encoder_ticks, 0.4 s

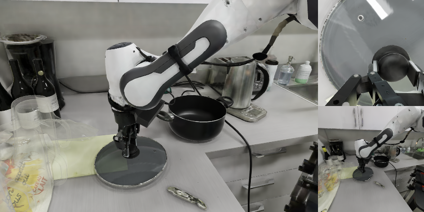R joints 21 59 2 -72 -4 129 7, 679 281 58, -3 -3 -100, -31 95 -2, 47. Camera 256 654 515, 56 -69 -46, -77 -64 2
2291,2724,2068,1230,2003,3519,2131,47

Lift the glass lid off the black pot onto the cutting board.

2292,2757,2072,1267,2013,3543,2143,7
